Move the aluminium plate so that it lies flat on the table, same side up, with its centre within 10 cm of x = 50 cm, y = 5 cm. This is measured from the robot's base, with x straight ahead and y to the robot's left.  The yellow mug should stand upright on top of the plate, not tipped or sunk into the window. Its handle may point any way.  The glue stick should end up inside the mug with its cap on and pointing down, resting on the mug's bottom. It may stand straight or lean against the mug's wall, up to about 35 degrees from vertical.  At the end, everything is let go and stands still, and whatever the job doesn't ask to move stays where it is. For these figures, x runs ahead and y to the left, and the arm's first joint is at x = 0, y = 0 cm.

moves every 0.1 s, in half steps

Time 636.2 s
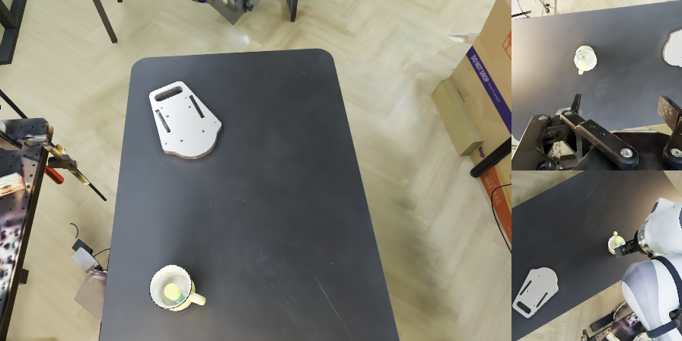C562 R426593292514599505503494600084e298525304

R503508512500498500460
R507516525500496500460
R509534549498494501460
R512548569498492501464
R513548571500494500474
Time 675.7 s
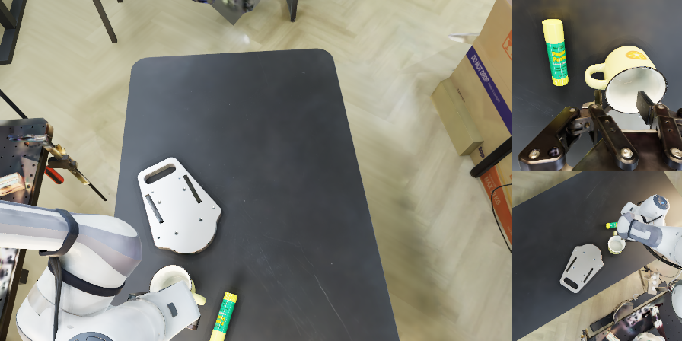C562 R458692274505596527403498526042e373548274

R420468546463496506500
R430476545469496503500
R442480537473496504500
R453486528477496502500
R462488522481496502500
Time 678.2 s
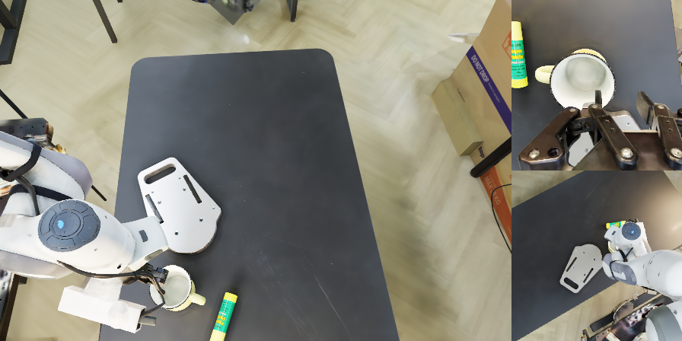C562 R441693284501600499403501523042e370538293

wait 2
R508510498
R513520499
R516540497
R519560498
R519580498
R520592500502500499500
R518590501
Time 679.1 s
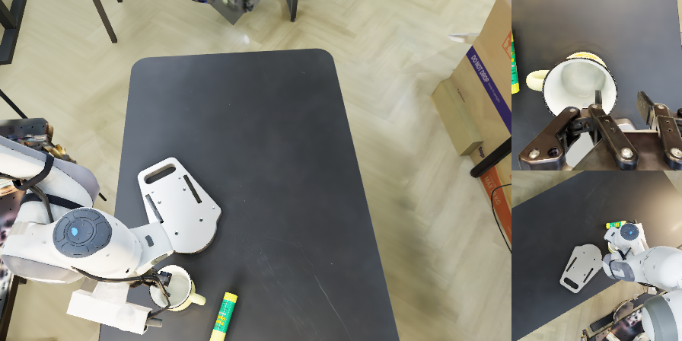C562 R441701284499600499402499522042e375543292

R516582501
R516562501
R514544502
R514528502
R514520502
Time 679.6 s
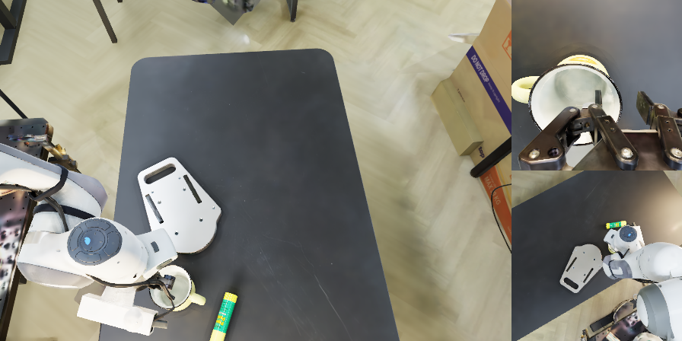C562 R441709284498600500402498522042e381548291

R516514501500504496460
R513514500500504496460
R513514500500504496461
R512516501500502496470
R512514501501502497479
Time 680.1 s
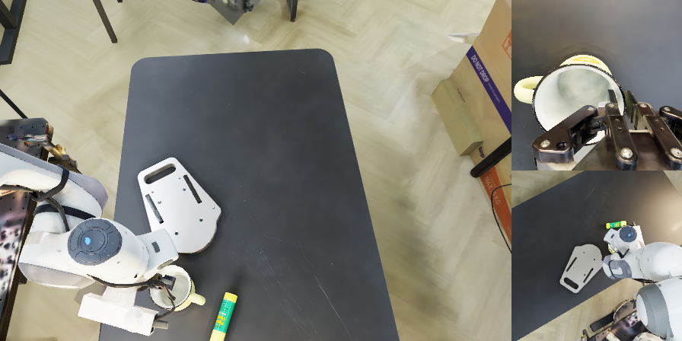C562 R442709284500600499403500523010e381549291

R507512501501502497488
R503510501502500499493
R499510503502500499493
R498510501501500502493
R496510502
R496510502
R496510502
R496510502
R493500503
R488490503
R486468508
R485448516
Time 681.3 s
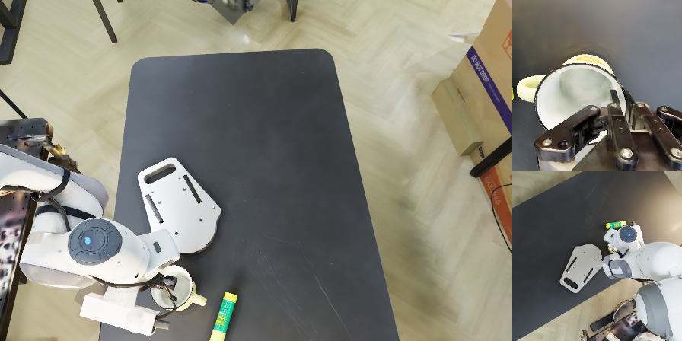C562 R443709284501600499403501523007e381549291

R483426534
R480406553
R481402575
R481406588
R477422581
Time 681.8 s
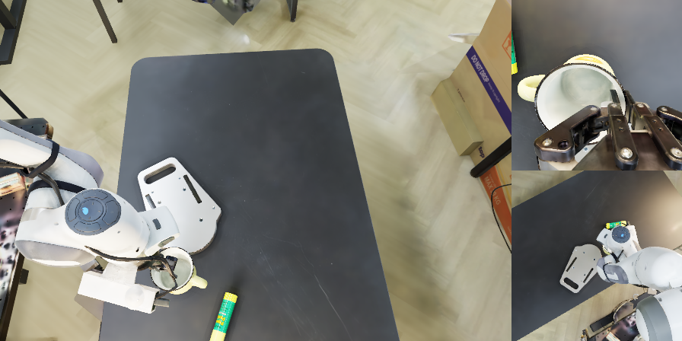C562 R444700294501600499403501523007e376543296

R475440584
R474454587
R476462588
R477468594
R478470596
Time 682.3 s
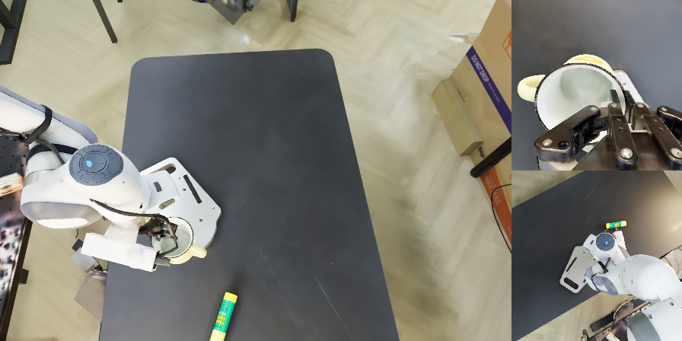C562 R442697311500600500403501523007e374540303

R478472591
R480476591
R482482590
R485484573
R487494563
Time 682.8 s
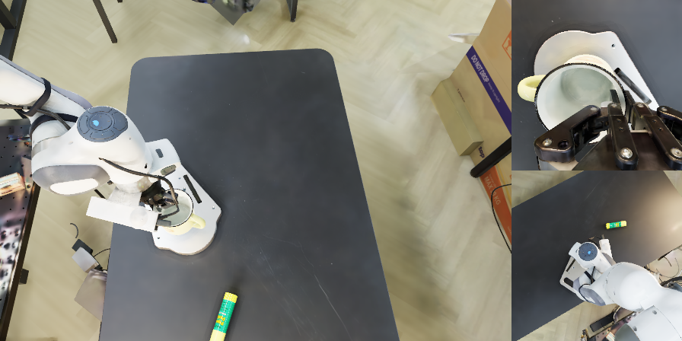C562 R440697328500600500403500523007e375540310

R490502551
R494506540
R500512529
R505514520
R508514514
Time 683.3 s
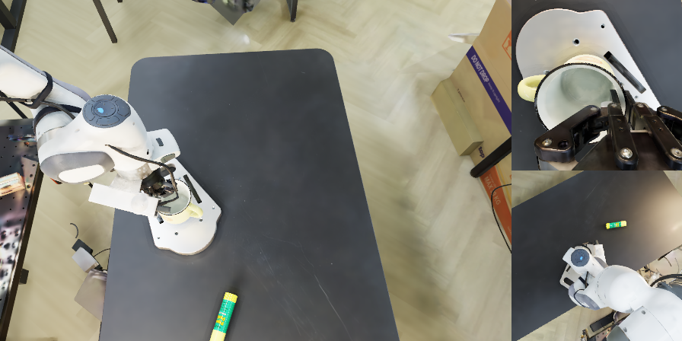C562 R438701335499600500403499523007e377542314

R510510507
R509508505
R507506501
R507506501
R506502499
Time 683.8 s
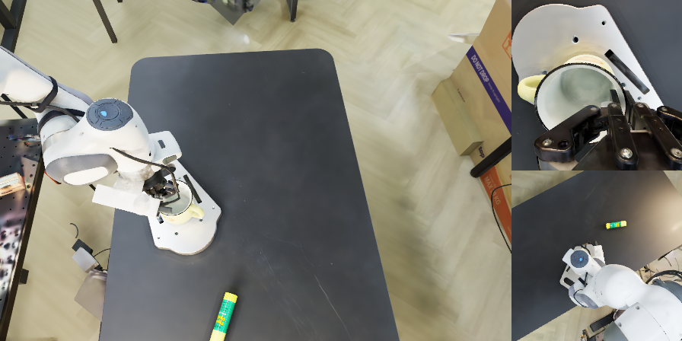C562 R438704336499600500403499523007e379544315

R502504499
R499506498
R499506498
R499506498
R497506499
R497506499
R497506499
R497504499
R497504497
R497504497
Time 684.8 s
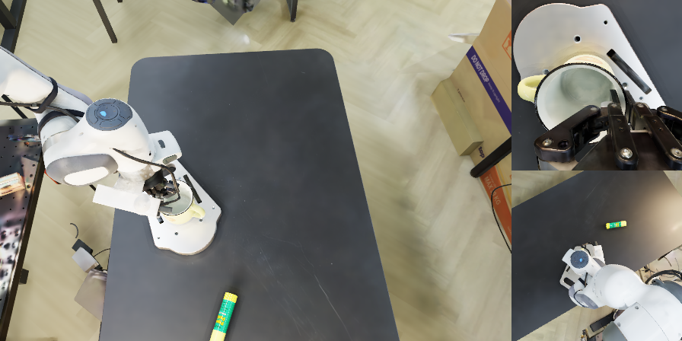C562 R439704336500600500403500523007e379545315

R497504497500500500520
R497504499500500500520
R497504499500500500519
R500498500500498500511
R503492501
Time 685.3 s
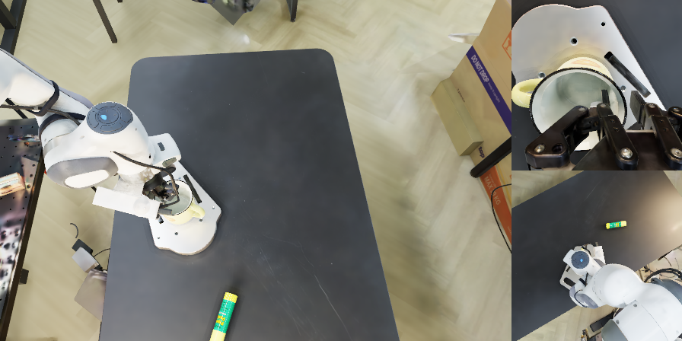C562 R438706336500600500403500523027e380546315

R505490502
R503490501
R500492500
R498492501
R497492499
R497492499
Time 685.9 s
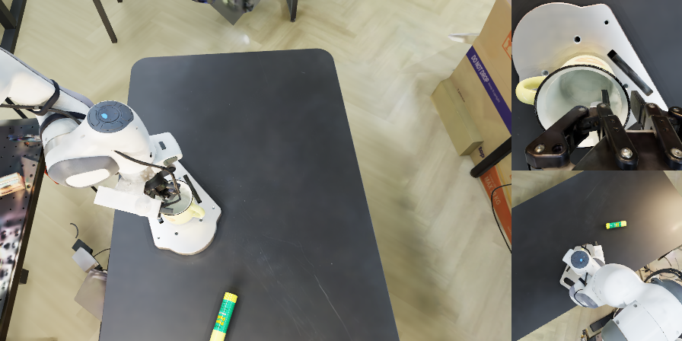C562 R439705336500600500403500523027e380545315

R496494500
R488482497
R480470496
R482446490
R487424486496500502500
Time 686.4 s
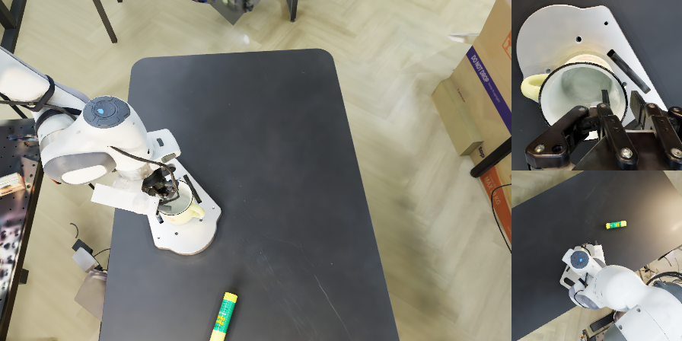C562 R439701336501600499403501522027e377543315

R510410469491500504500
R530406455485500505500
R549428443479500507533
R566456433475500507533
R573482429473502508531
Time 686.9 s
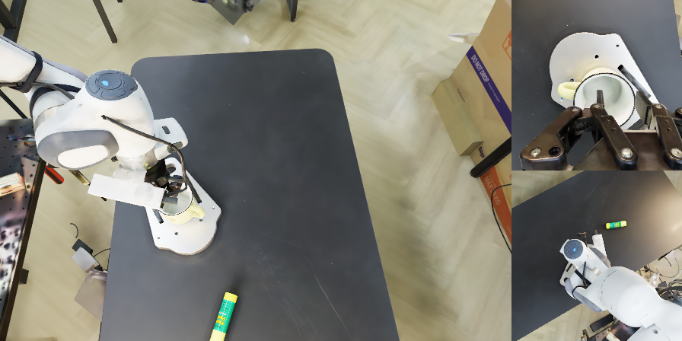C562 R445686327498599488402501521042e370537314

R577508432473504508522
R581526437471504509513
R584540438471504509505
R567544454477504506500
R567548454477504506500
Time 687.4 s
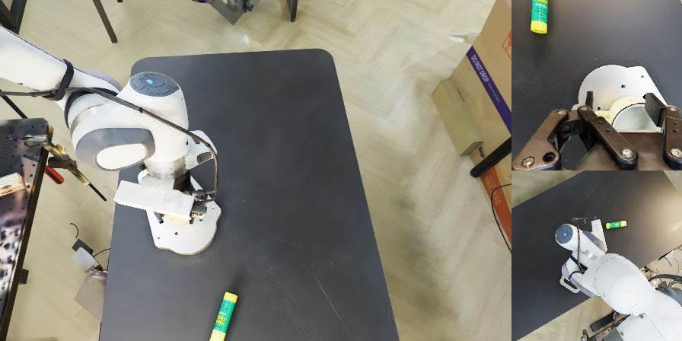C562 R457686315495596472402500521060e376542316

R568550447477504506500
R576552439472504506500
R565546450478504506500
R567552450477504506500
R568556447474504505500
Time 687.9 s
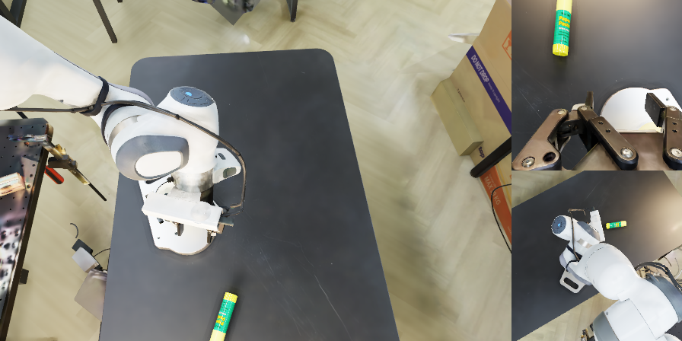C562 R467690305491591460402500521060e385552318

R574558440470504507500
R561554455476504505500
R561562455476502505500
R562568452474502505500
R563570449472502506500
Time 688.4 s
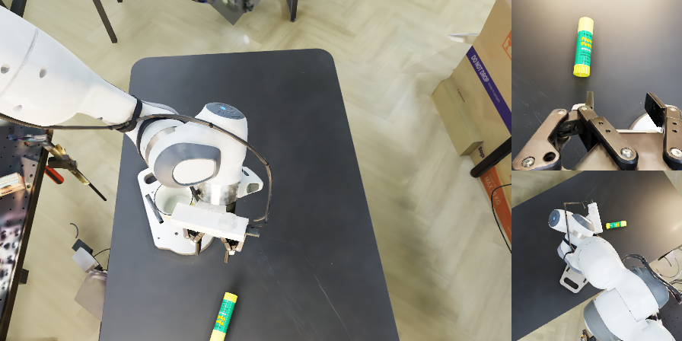C562 R476696296488584447402499521060e393564321

R553564458476504505500
R546564466479504503500
R540560471481502502500
R534556473481502502500
R527552477484502503500
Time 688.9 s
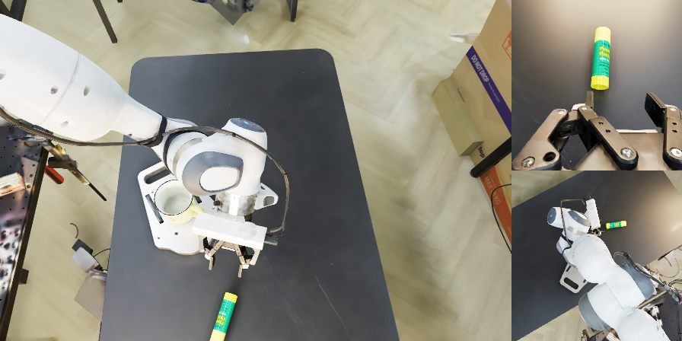C562 R483703290486578438402499521060e398577323

R522548481486502502500
R519544483487502501500
R514536487489502501500
R509534487489502501500
R507534486490504502500
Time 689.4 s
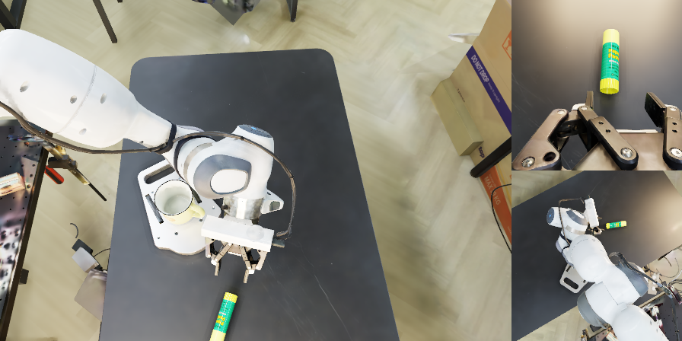C562 R486707287486574434402500521060e400585324

R504536485490504502500
R504536485490502502500
R501534488492502502500
R500530491494502501500
R498524495
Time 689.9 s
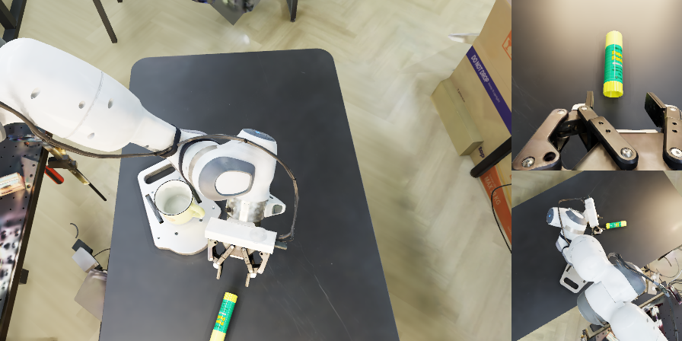C562 R487709286485572432402500521060e401589324

R498522496
R497522497
R496522495
R497522497
R497516497
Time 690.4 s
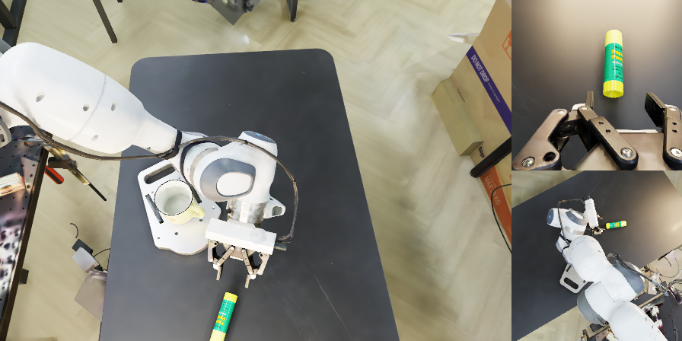C562 R486711285484571431402500522060e401591324

R500508500
hold
R501496502
R500496500
hold
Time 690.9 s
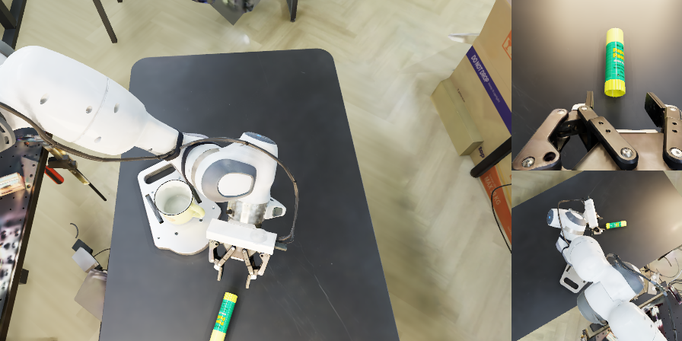C562 R487711285484570431403500522060e401593324

R496498500
R496498500
R496498502
R496498502
R496498502
R496498502
R496498502
R496498502
R496498502
R496498502
R496498502
R496498502
R497506493
R500516487501502502500
R497534470502504499500
R497552455502506499500
R495564450502508499500
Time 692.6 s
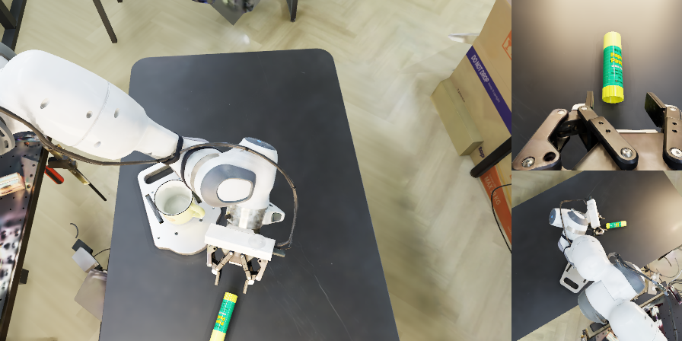C562 R485713282482570431403499524060e402593323

R495570452502506499500
R502562466503504497500
R509550481502502495500
R516536493504502494500
R520526500503500492500
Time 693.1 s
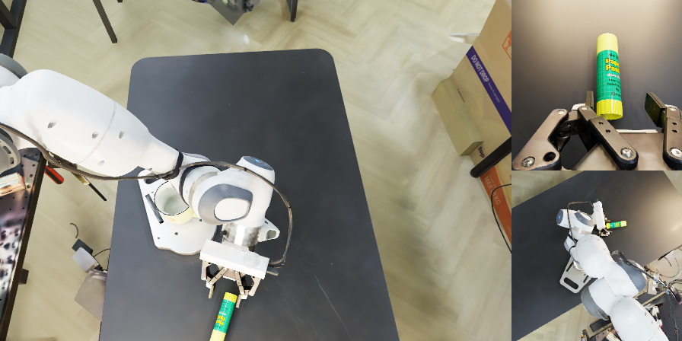C562 R481719276479569431404497527060e403597321

R522522501503500492460
R520522500504500494460
R519522498502500495460
R519522498502500495460
R517520499502500495461
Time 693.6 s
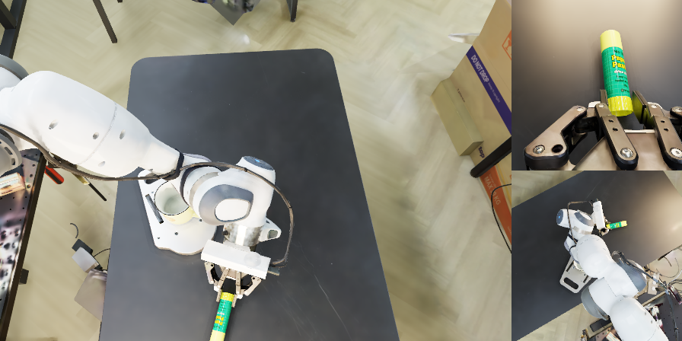C562 R483720276480570431404499526030e403598320

R513518499501500497470
R506518499501500497471
R503518501502500499471
R499518503
R499518503
